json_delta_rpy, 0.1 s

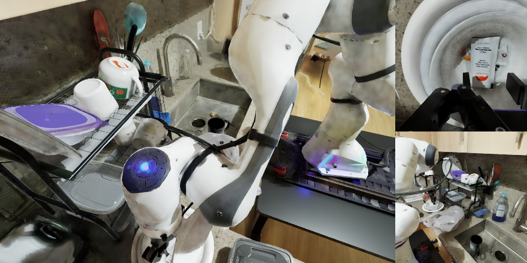R 423 493 227, 2 -3 -100, 14 99 -3, 50. Camera 291 636 797, 25 -68 -69, -94 -34 0

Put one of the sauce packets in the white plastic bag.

{"arm": {"position": {"x": 0.0, "y": -0.2, "z": -6.9}, "rotation": {"roll": 0.1, "pitch": -0.1, "yaw": 0.0}, "grip": 0.56}}
